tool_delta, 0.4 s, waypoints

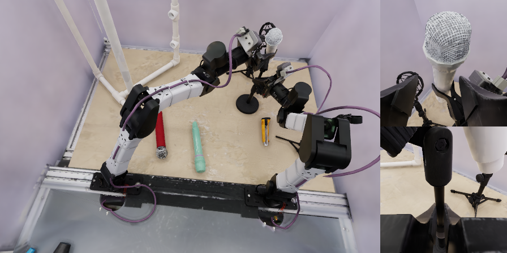R 289 689 580, -57 0 82, 82 0 57, 10. L 266 505 571, 88 -32 35, 43 21 -88, 66. Camera 869, 2 89 46, 100 -2 0

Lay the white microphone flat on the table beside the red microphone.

R500500500501499501490 L490505523502496501484
